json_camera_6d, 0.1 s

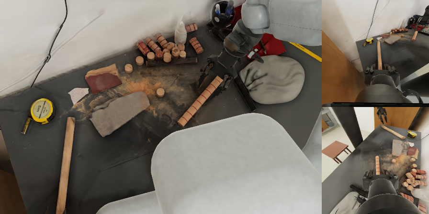R 133 -45 1367, -37 64 67, -76 -62 18, 48. L -288 285 1277, 5 -51 86, 100 7 -2, 49. Camera 1365, 0 -27 -96
{"right": {"position": [0.133, -0.045, 1.367], "rotation": [-0.532, 0.447, -0.719, -0.761, -0.624, 0.175], "gripper": 0.048}, "left": {"position": [-0.288, 0.285, 1.277], "rotation": [0.047, -0.857, -0.512, 0.998, 0.067, -0.020], "gripper": 0.049}}

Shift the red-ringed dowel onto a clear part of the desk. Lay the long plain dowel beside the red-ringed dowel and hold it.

{"right": {"position": [0.129, -0.035, 1.387], "rotation": [-0.531, 0.449, -0.719, -0.762, -0.624, 0.173], "gripper": 0.048}, "left": {"position": [-0.286, 0.280, 1.300], "rotation": [0.050, -0.859, -0.509, 0.997, 0.069, -0.018], "gripper": 0.048}}
